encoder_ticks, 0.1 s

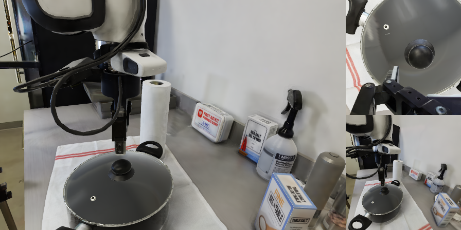R joints -15 3 -4 -136 -1 140 6, 476 -155 205, 0 0 -100, 40 92 0, 87. Camera 337 -531 448, 54 75 -39, 83 -55 9
1879,2083,2008,495,2039,3643,2118,87

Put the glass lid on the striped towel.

1878,2095,2007,493,2041,3658,2109,74
